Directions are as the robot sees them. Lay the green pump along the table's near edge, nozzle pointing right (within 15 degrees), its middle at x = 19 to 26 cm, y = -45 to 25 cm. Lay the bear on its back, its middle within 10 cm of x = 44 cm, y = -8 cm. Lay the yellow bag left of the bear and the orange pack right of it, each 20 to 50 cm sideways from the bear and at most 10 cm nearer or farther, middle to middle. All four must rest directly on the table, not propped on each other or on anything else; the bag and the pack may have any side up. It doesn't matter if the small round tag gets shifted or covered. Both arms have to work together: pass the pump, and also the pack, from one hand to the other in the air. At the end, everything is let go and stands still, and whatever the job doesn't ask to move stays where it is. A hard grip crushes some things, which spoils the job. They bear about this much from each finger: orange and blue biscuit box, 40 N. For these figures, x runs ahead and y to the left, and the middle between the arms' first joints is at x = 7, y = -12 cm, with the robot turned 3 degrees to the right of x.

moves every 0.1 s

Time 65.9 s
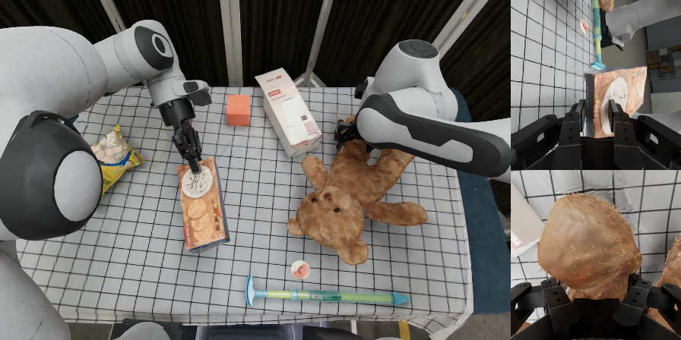C568 R570690339494599488598503479063e604569247 L470669317534548419493416447026e438572273

R454484457503543493490e457456468 L440449513496503494490
R452486464503543493490e456462473 L442450513496503495490
R451488470504543494490 L444452512496503495490
R450492479504543495490 L455461511497503497490
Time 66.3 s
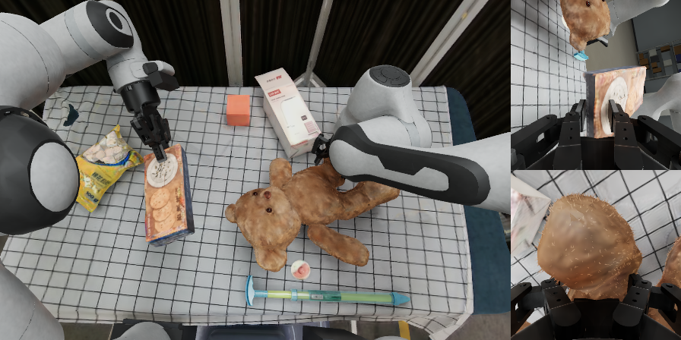C568 R553690323493599487580498440063e595561241 L454656319537543417487415450026e432571272

R449494485505543495490 L466470510497503498490
R446496493505542495490 L480480508498503499490
R442496498506542495490 L489488506498503500490
R439499503506542496490 L493492505498503501490
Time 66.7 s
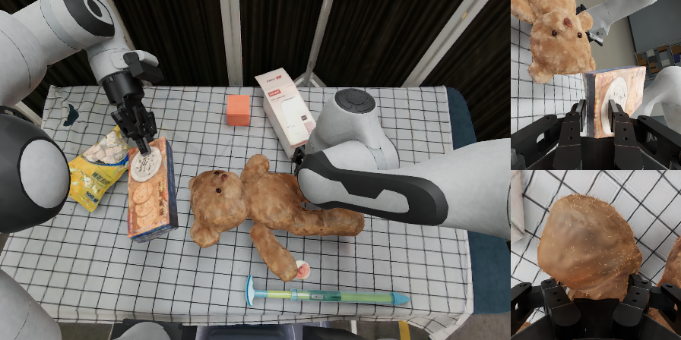C568 R537693314492599488547494412063e585557240 L449652320538542417485415450026e430572272

R439501505506542496490e463496509 L493494505498503501490
R448511509506536497490 L493493505498503501490
R458521513507529498490 L493493505498503501490
R474528517507518499490 L495494506498502502490
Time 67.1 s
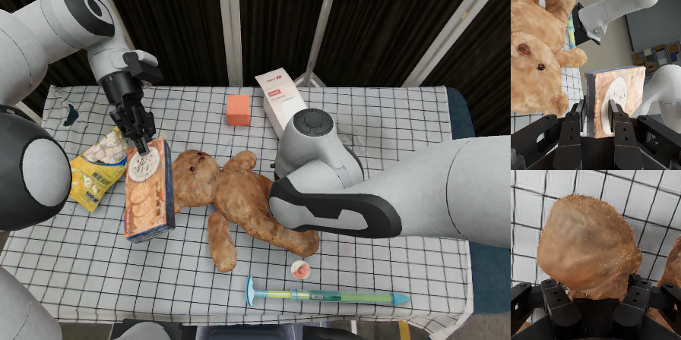C568 R523699310494600492513493401063e578558245 L448651320537540416484414452026e430572272

R483532520506510501490e507526537 L496496506
R488526522505504503490e515526534 L498497505
R489519524505502504490 L500499503
R488508528505502504490
